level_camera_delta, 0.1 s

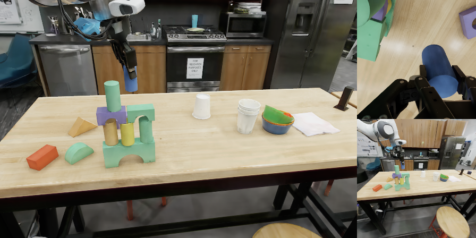R -141 235 685, 19 97 14, -54 -2 84, 38. Camera 487, 1 50 87, 100 -3 0

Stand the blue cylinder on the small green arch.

R521480453498512499462
